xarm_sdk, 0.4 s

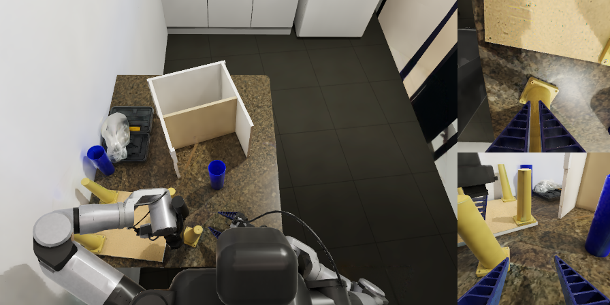R 308 57 73, 51 83 -21, 85 -52 0, 65. L 258 181 71, 2 -3 -100, 100 8 1, 14. Camera -33 40 1172, 49 -3 -87, -3 -100 2
right.set_servo_cartesian([307.7, 57.3, 73.1, 179.6, -77.9, 58.9])
right.set_gripper_position(531)
left.set_servo_cartesian([257.7, 181.1, 70.9, 179.3, 1.6, 94.7])
left.set_gripper_position(113)

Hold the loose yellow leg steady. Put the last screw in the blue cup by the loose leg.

right.set_servo_cartesian([266.5, 71.0, 70.9, 179.8, -77.9, 64.6])
right.set_gripper_position(528)
left.set_servo_cartesian([254.2, 182.0, 67.0, 179.6, 0.4, 94.0])
left.set_gripper_position(117)
